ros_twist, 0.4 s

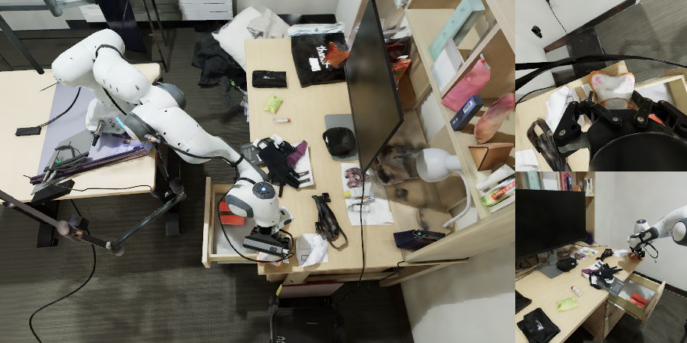R 573 -636 28, 7 -37 -93, -91 37 -21, 87. Camera 475 -904 1275, 6 44 -90, 99 -10 1

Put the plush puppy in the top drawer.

twist: {linear: {x: 0.003, y: -0.003, z: -0.001}, angular: {x: 0.00, y: -0.01, z: 0.00}}
gripper: {position: 0.048}
